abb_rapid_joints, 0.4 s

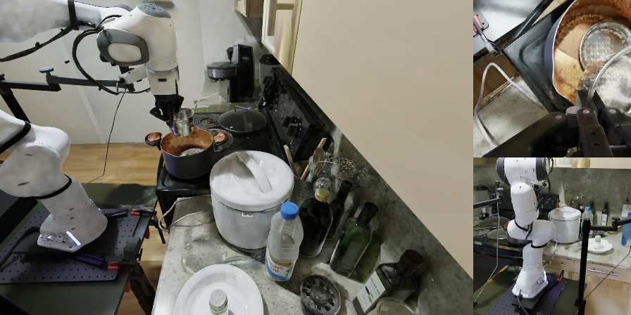R joints 14 -31 3 -137 17 103 45, 340 176 283, -12 25 -96, 57 81 14, 4. Camera 556 -519 639, 2 80 -59, 100 -2 0
MoveAbsJ [14.5,-30.7,2.5,-137.1,16.7,103.1,45.0], vmax, fine, tool0;
g_MoveTo 4.2;

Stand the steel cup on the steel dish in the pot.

MoveAbsJ [16.2,-24.0,8.0,-137.2,18.9,110.3,51.5], vmax, fine, tool0;
g_MoveTo 0.0;
